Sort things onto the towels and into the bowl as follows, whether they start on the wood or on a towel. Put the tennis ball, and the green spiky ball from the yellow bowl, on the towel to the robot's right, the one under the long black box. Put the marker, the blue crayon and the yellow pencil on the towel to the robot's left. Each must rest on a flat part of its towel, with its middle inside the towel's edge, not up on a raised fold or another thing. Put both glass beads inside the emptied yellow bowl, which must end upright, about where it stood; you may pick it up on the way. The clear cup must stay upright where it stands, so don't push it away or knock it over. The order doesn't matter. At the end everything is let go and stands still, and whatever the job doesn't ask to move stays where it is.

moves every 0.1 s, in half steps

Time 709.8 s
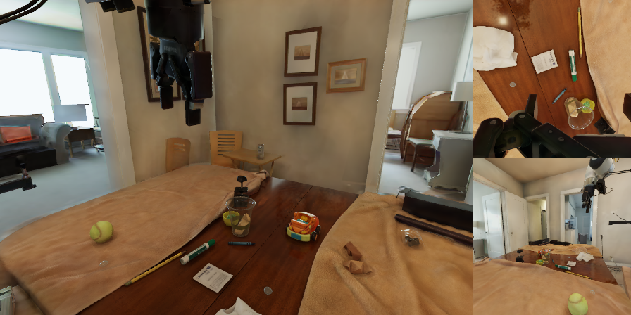C516 R475515347490597521439477576088e373449281

R499524513498498498460
R498548527496498499460
R499572539495496497460
R499586549493496497461
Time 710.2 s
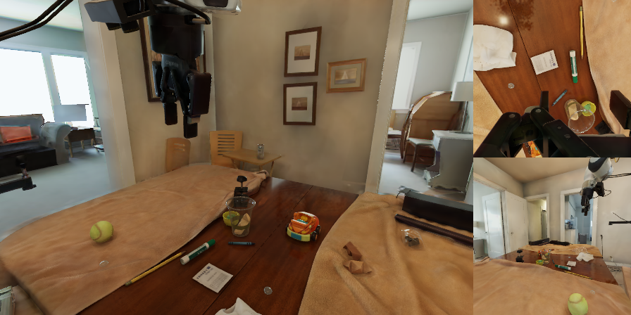C516 R475521350491598520437479575061e374448282

R497590552493496495470
R499564539495498497479
R498562537495498497489
R501564539495498497500
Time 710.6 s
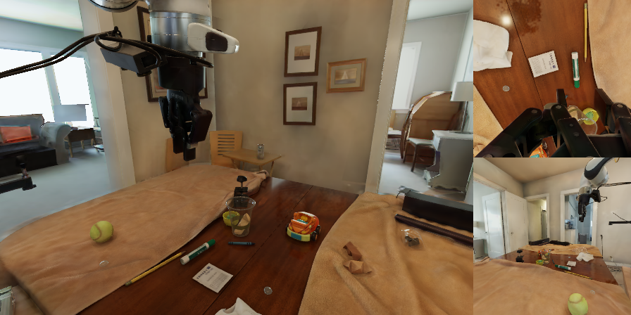C516 R474532356492598517435482574036e377447285

R500574545495498495500
R500558537495498497500
R499562539493498497500
R501566541493498497500
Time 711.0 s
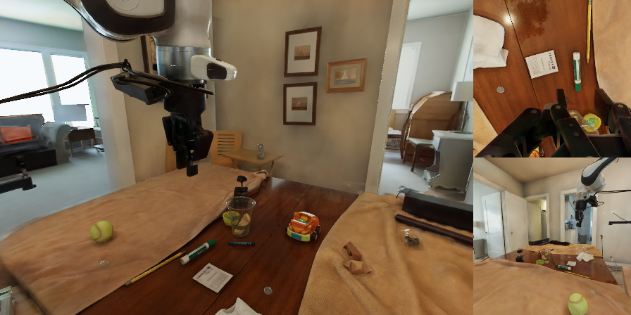C516 R474542362493599514433484573036e381446288

R500576547493498495500
R500560537495498497500
R500564537495498497500
R501568539495498497500
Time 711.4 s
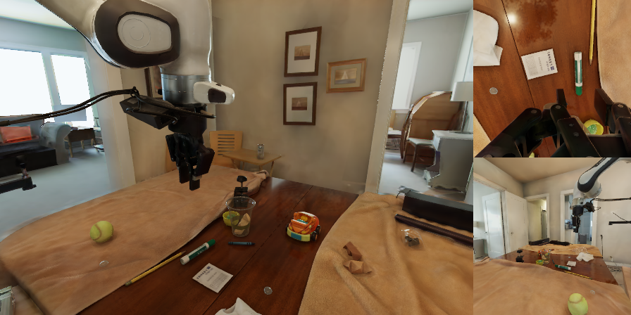C516 R473552367494599512432487572036e386445293

R500576547493498497500
R500560537
R501564541493500497500
R502568543495498497500
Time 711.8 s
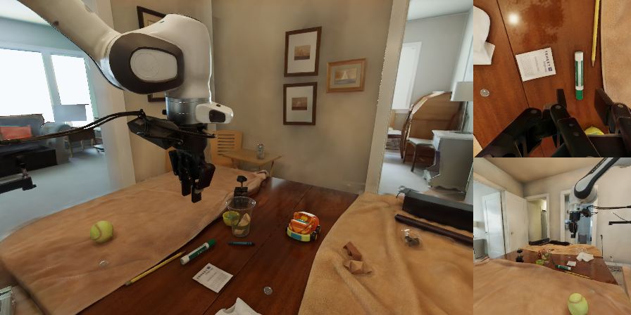C516 R473562372495599509430490571036e391444300

R501578549495498495500
R500560537
R501566539493498497500
R503568540493498497500
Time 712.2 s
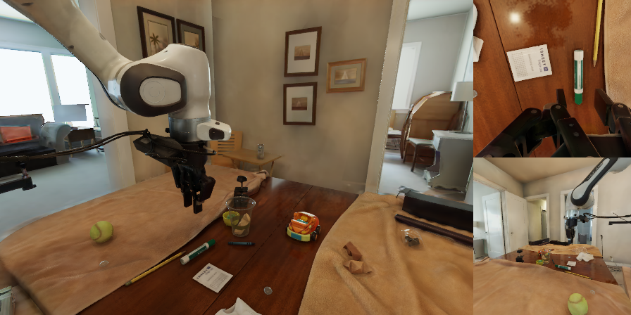C516 R472572378496600507429492570036e397445307

R503578549493498495500
R505560540495498497500
R508562543493498495500
R512560542493498495500
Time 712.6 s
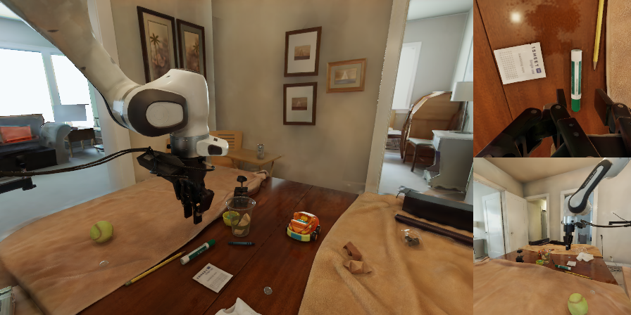C516 R471582382497600504428495569036e403446314

R512558544493498495500
R512556542493498495500
R512542534495498497500
R513536530
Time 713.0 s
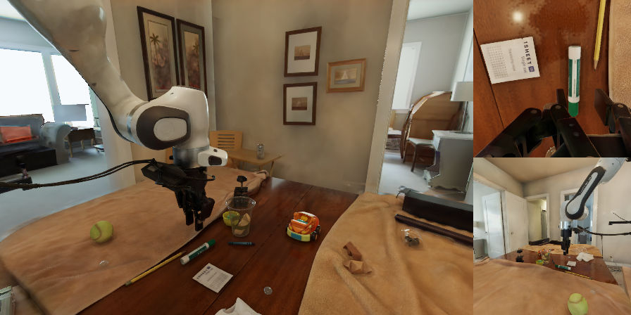C516 R470590387498600502427497568036e408449321

R514528526
R512524526497500497500
R512520524
R510520524
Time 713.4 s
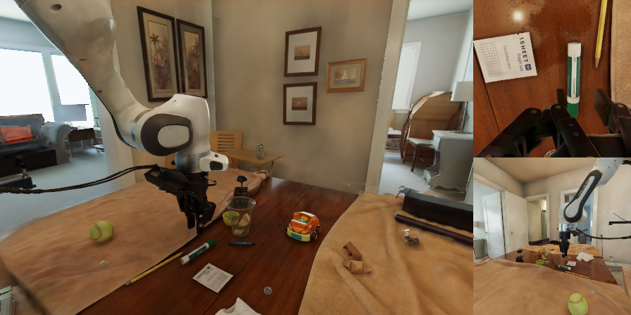C516 R471594389498600501426497568036e410450324

R509518523497500497500
R509518521
R509518521497498497500
R510512518
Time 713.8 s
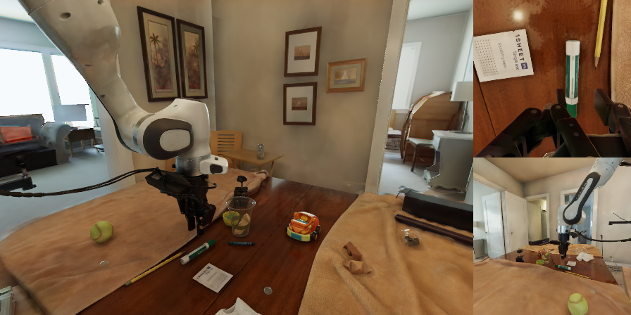C516 R471596390498600501426498567036e412451326

R509508514
R511502512
R511500512
R510500510
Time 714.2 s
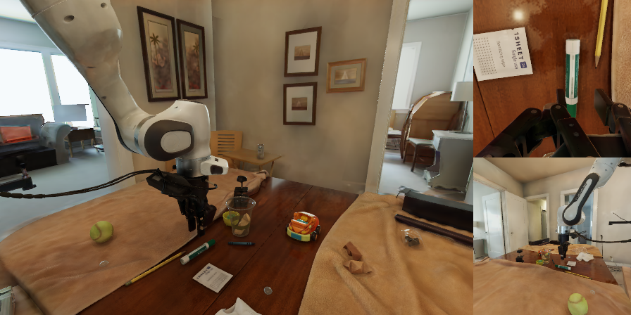C516 R471597391498600501426498567036e412452327

R509500510
R506500509
R504502507
R503502503
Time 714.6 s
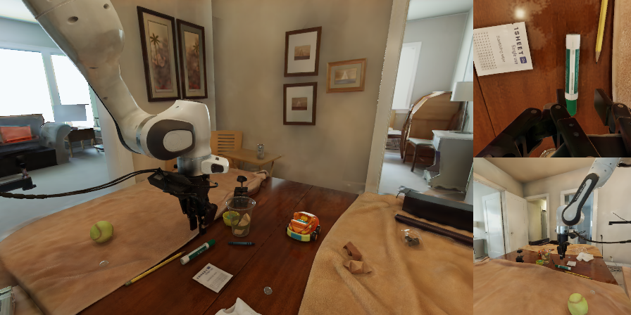C516 R472597392499600500426499567036e413452328

hold
hold
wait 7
R500526500
R501546504
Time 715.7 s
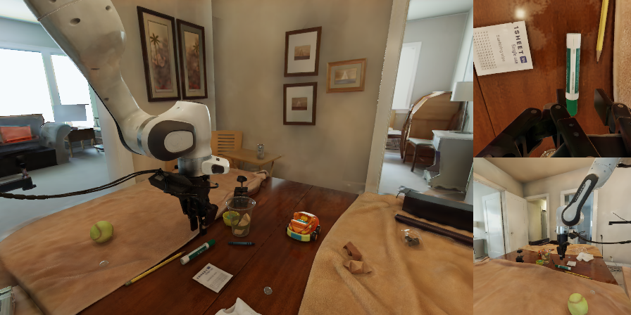C516 R472598392499600500426500567036e413453329

R501562506
R500568508
R500554510
R500544510
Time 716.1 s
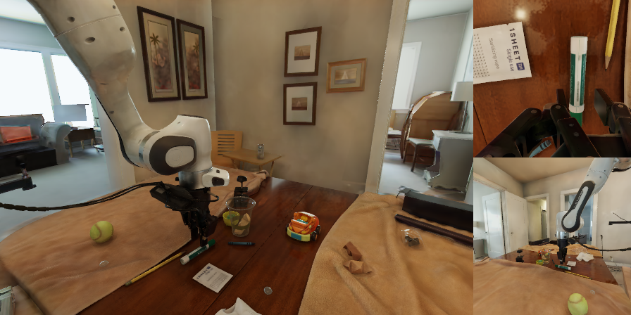C516 R472606392500600499426500567036e417456333

R501534512
R500528510
R500522510
R500522510
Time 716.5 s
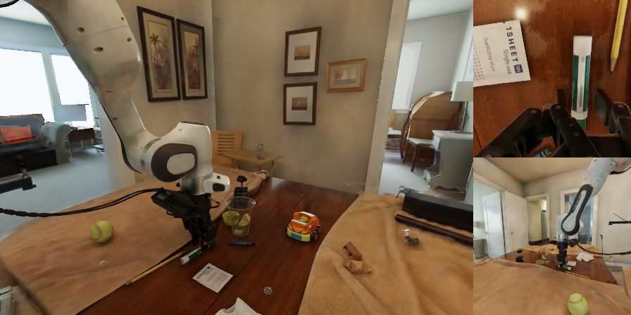C516 R472610392500600499426500567036e419458336

R498522509
R498518509
R498516509
R498514509
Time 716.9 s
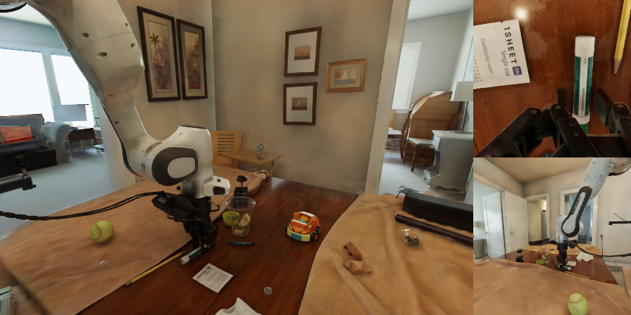C516 R473612392500600499426501567036e420459337

R498512509
R498510509
R498510509
R498508509
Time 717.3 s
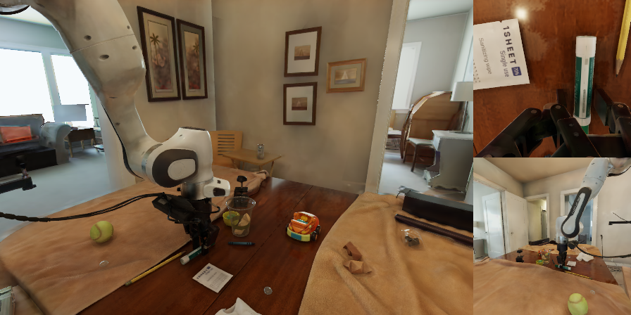C516 R473613392500600499426501567036e420460338

R496508509
R496506509
R496506509
R496504509
R496504509
R497504507
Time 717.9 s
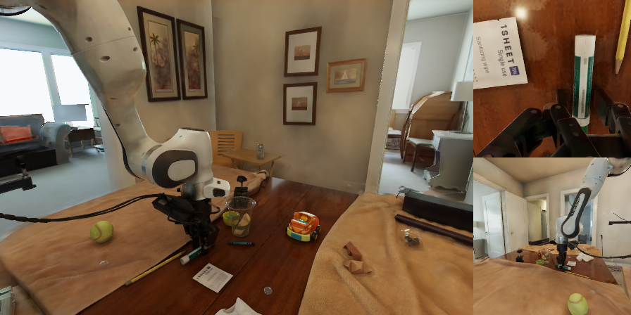C516 R472614392500600499425501567036e421460338

R497504505
hold
hold
hold
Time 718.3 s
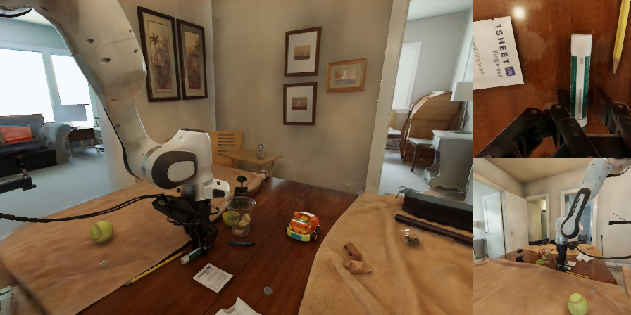C516 R472614393500600500426500567036e421460339

hold
hold
R502498500500498500464
R502498498498498500464
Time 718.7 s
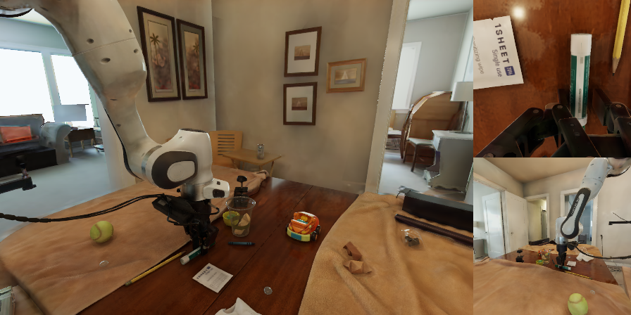C516 R472614393500600500426500567028e421460339

R502498498498500500467
R502500498498500500476
R500500498498500500481
R500500498498500500481
R500500498498500500481
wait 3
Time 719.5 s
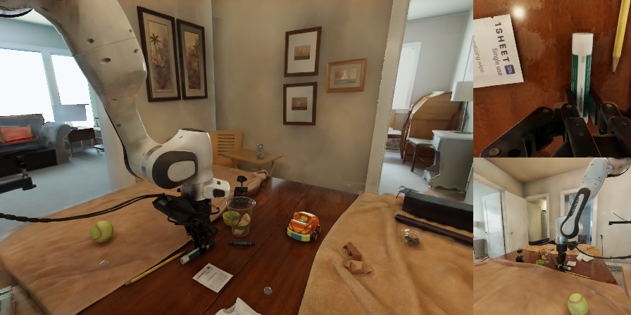C516 R472614393499600500426500567019e421460339

hold
hold
hold
hold
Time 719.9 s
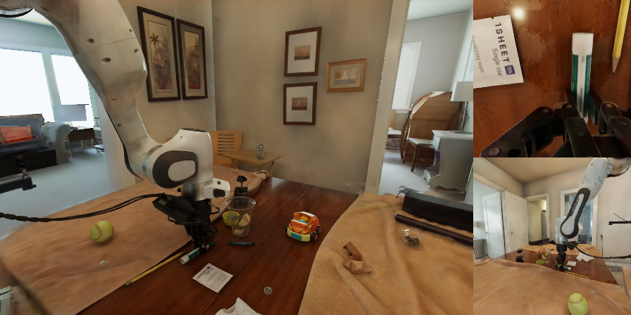C516 R472614393499600499426500567019e421460339

hold
hold
hold
hold
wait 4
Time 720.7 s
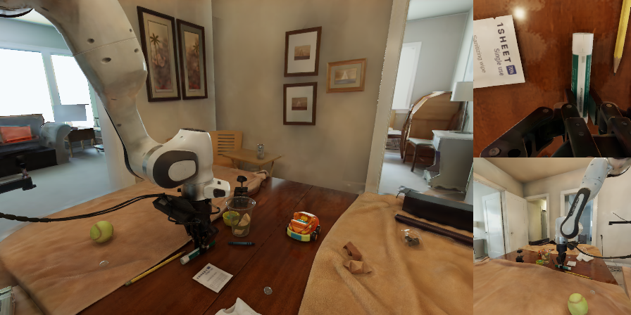C516 R472614393499600499426500567019e421460339

hold
hold
R498474500
R498450500
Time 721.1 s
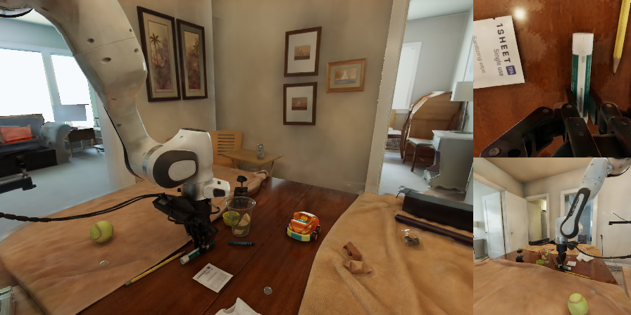C516 R472614393499600499426500567019e420460338

R481416517
R464388531
R443400548
R428424555
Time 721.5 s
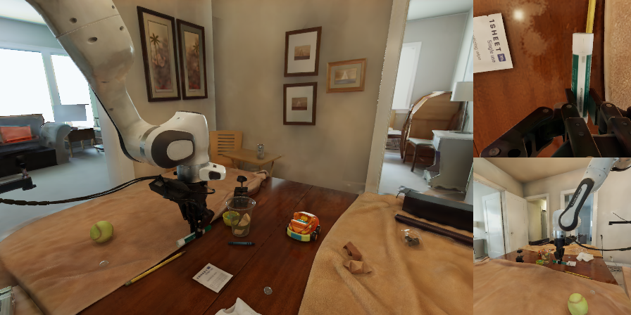C516 R468602399499600498426501567019e415456335

R422454555
R420478553
R422492553
R426494554
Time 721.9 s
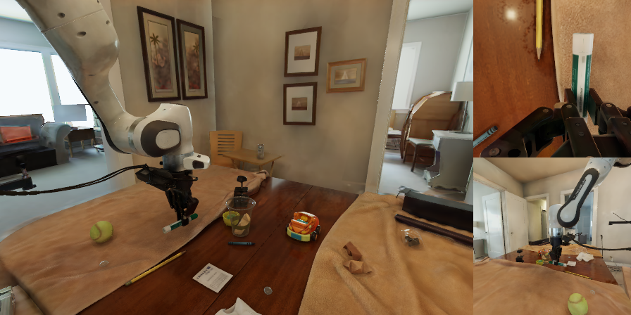C516 R456599408500600499426501567019e410454335

R432510554
R442522550
R453532548
R466534541
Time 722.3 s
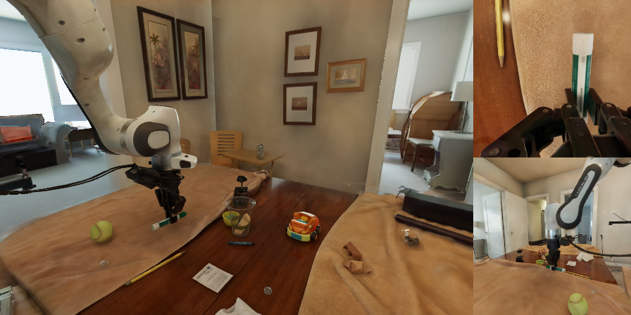C516 R446602414499600497426501567019e408455339

R483536533
R496536526
R502534520506500499490
R502530518506500499490
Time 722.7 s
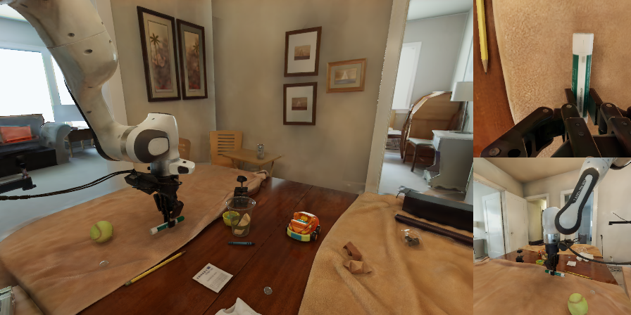C516 R444607415499600497426501567019e409458343

R502526516506498499490
R502522516506498499490
R502516516506500499490
R502516516508500498490
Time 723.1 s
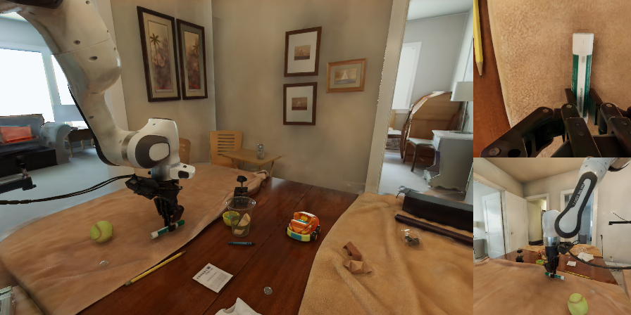C516 R444610415499600496426502567019e410460345

R502516516508500498490
R501512514506500499490
R501508514506500499490
R501502514506500499490
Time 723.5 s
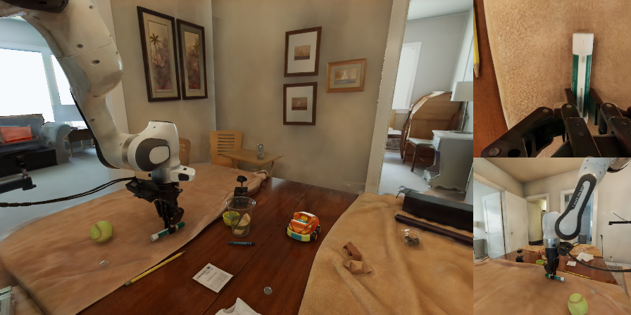C516 R444612416499600497426501567019e411461346

R501500514506500499490
R501500514506498499490
R501500514506498499490
R501500512
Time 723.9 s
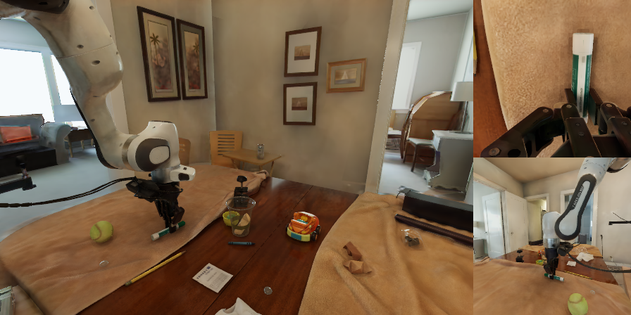C516 R445612417499600498426501567019e411461346

R499500506
hold
hold
hold
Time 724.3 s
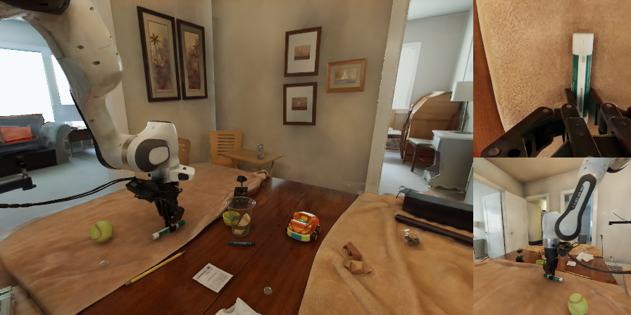C516 R444612418500600499425500567019e411461346

hold
hold
hold
hold
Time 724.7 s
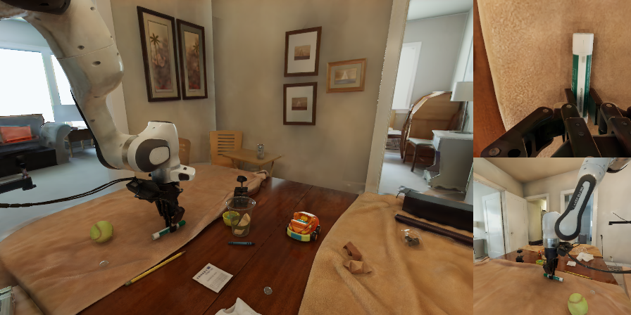C516 R445612417500600499426500567019e411461346

hold
hold
R500500498500500500514
R500498498500500500512
R500478498500500500512
